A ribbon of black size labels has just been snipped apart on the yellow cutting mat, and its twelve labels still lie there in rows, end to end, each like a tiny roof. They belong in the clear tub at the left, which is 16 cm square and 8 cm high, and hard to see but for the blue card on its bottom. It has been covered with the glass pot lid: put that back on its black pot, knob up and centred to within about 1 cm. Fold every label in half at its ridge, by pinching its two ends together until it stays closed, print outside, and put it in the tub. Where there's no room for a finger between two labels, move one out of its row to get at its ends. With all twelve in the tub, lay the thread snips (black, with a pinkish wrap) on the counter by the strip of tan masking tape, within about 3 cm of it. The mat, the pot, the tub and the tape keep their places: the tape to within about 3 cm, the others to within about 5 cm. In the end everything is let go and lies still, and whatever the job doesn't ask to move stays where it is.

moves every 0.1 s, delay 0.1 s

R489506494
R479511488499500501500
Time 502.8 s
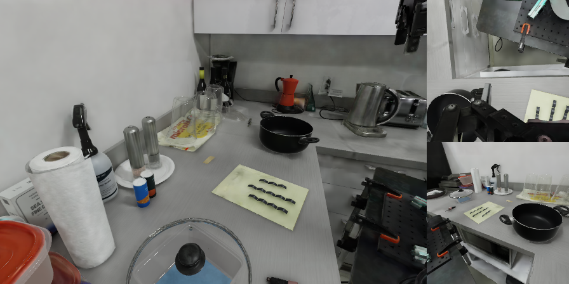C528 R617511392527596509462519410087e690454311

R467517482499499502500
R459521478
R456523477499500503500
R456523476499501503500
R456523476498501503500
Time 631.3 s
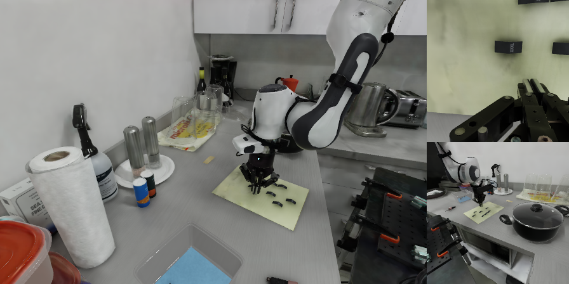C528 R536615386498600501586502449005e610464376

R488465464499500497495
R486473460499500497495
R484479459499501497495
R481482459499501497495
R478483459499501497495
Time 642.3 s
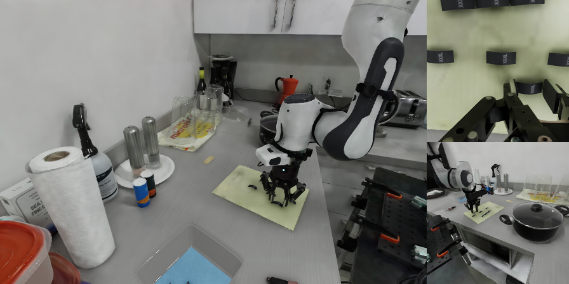C528 R555622379500600500586500449027e610461373

R500501500500500500473
R500501500500500500482
R500500500500500500491
R500500500500500500495
R500500500500500500495
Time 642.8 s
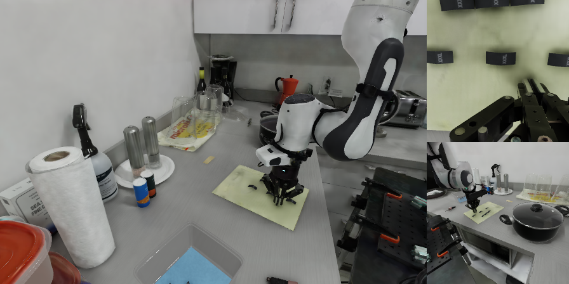C528 R554622379500600500586500449005e612460371

R500500500500500500495
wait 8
R499481499
R498462498
R490453492
R486448487
R482455481
R479464475
R475474472
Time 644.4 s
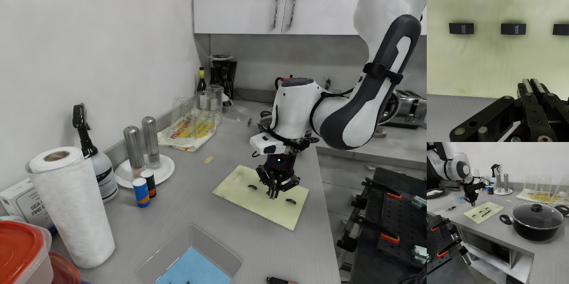C528 R546609373498600500586502449005e616456368

R471481471
R467484470
R465485469
R463487468
R462489467498501497495
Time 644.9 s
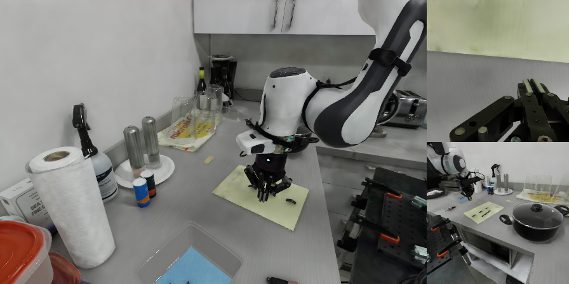C528 R533603362498600502587503451005e613455362

R461491467498502497495
R461491467498502497495
R461492467498502497495
R461492466498501497495
R460493465497501497495
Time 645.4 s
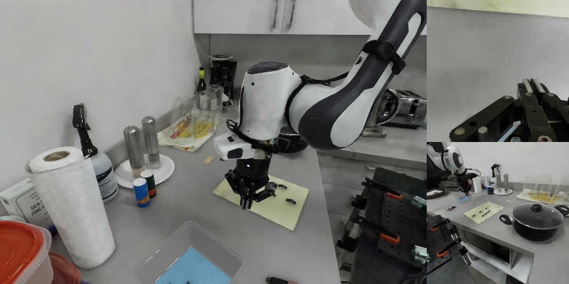C528 R519600350498600502587503450005e607458359

R460493465497501497495
R460495466497502497495
R460496466497502497495
R460497465498501497495
R459498465498501497495
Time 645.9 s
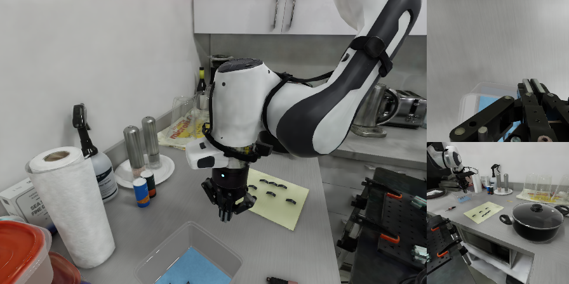C528 R507598340497600502587503450005e601463357

R458499465498501497495
R458500467498501497495
R458504469499501497495
R458507470499501497495
R462518474499501497495
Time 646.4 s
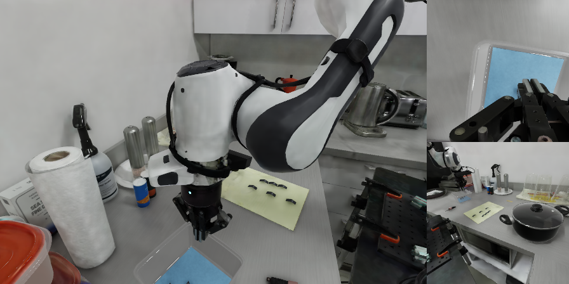C528 R493598327498600501587502450005e592471353

R466525478499501497495
R475524486
R483525493
R488522499
R492519501
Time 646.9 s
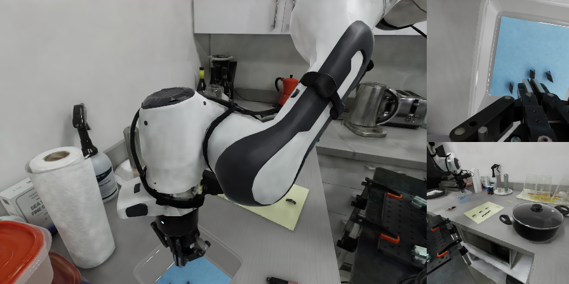C528 R485608321499600500586500449005e584482350

R493516501
R494512500
R493509500
R493507499
R493506500
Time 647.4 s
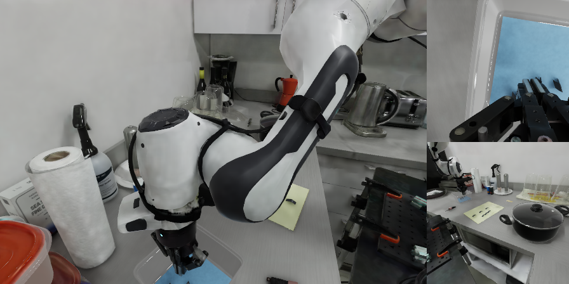C528 R485614321501600500586500449005e581486350

R493507499
R493507500
R493504500
R494501500
R494498500
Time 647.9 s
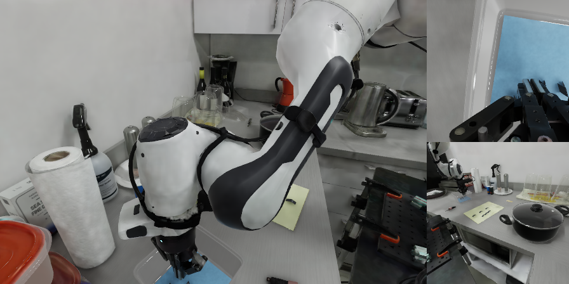C528 R485617321501600500586499449005e580488350

R494497500
R494496500
R495497500
R496498500
R498499500
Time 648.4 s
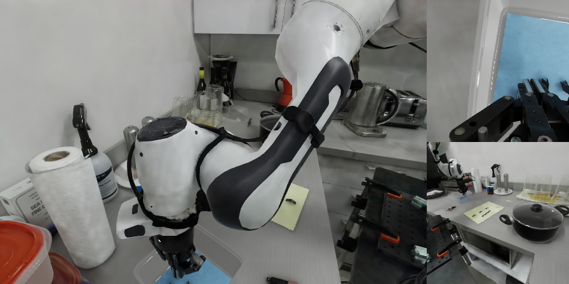C528 R484616321500600500586500449005e580488350

hold
hold
hold
hold
R502499500
hold
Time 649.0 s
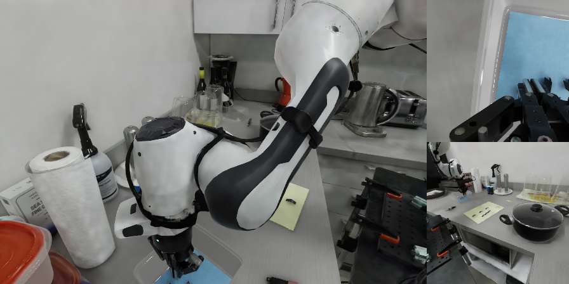C528 R483616321500600500586500449005e580489350

hold
hold
R501497499500500500514
R501495499500500500512
R501485499500500500511
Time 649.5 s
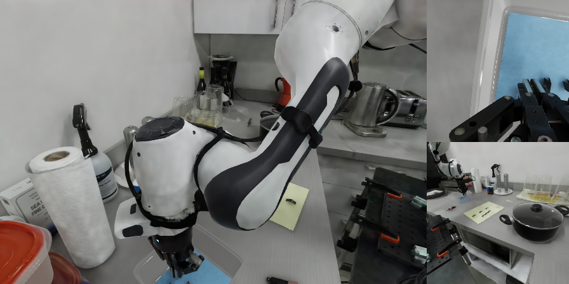C528 R483616321500600500586500449016e580488349

R501476500
R504463503
R507452505
R516450514
R525453523
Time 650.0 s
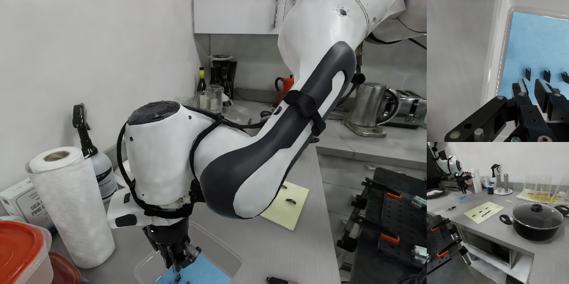C528 R481605322499600502586502448017e583483351

R535467534498499499531
R542479540498499498531
R545488542498499499528
R544493540498498500519
R543495537498498501511
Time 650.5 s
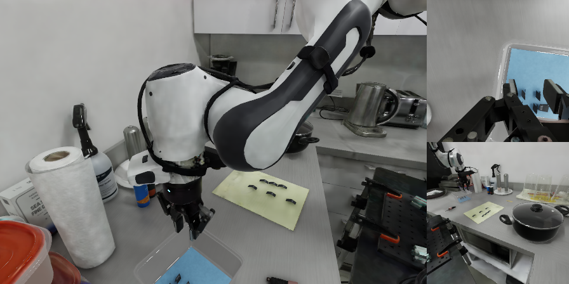C528 R491599338501600502585500448046e590474356

R542495535498498501500
R541495535497499501500
R540495535497499501500
R540496536498499502500
R540498536498499502500
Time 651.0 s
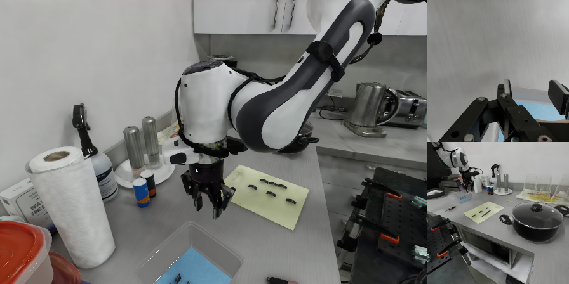C528 R501600352502600502585499448047e596468361

R540499535498499502500
R539500535498498502500
R538501535498498502500
R538501536499499503500
R537501536
